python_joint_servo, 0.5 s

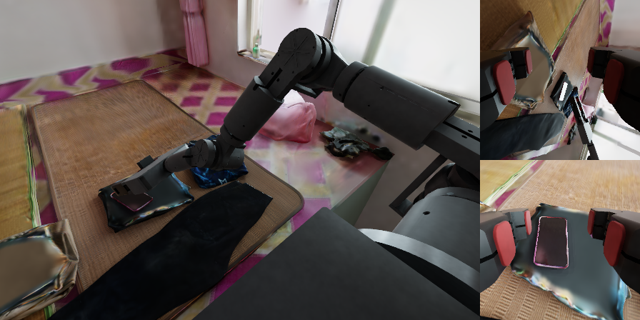R joints 8 86 116 77 5 -28 -36, 820 -117 127, 77 25 -59, 30 -95 -1, 106. L joints -125 -46 84 -79 -82 81 -47, 741 484 242, 64 -58 -50, 37 -34 87, 106. Torso joints 423. Base. Head -40 40. Camera 120 -37 705, 59 -49 -64, -64 -77 0
right.servo_j([0.135, 1.498, 2.033, 1.337, 0.083, -0.491, -0.630])
right.gripper.move(0.106)
left.servo_j([-2.183, -0.799, 1.465, -1.386, -1.437, 1.410, -0.814])
left.gripper.move(0.106)
torso.move(0.423)
base.move(0.000, 0.000, 0.000)
head.move(-0.698, 0.701)

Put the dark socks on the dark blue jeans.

right.servo_j([0.262, 1.219, 1.989, 1.661, 0.051, -0.663, -0.579])
